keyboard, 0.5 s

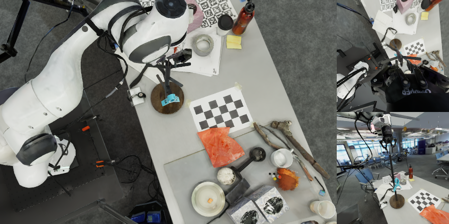R -5 930 325, -2 100 -4, 100 2 -7, 35. Camera 1465, -1 99 17, 100 1 0

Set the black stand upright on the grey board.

> f1 x35
